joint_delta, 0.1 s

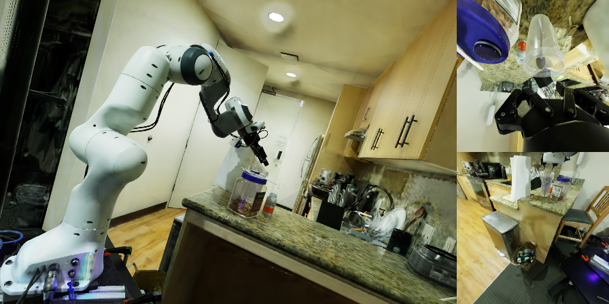R joints 15 13 -2 -100 -50 140 75, 749 88 223, 64 -37 -68, 51 86 1, 64. Camera -218 -674 328, 68 73 -9, 71 -63 30

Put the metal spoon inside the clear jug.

R504462512497533460459523
